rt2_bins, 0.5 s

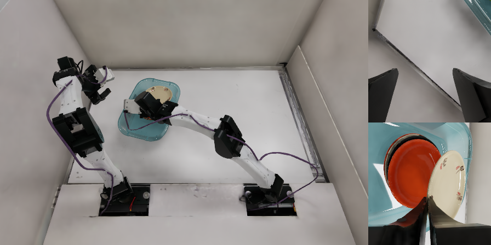R 389 203 127, 65 43 -63, 73 -9 68, 4. L 442 451 184, 59 -28 -76, -75 -54 -39, 85. Camera -167 45 906, 51 1 -86, 0 -100 -1

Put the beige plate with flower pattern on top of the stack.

0 126 133 116 128 129 128 255 128 128 128 128 128 128 0
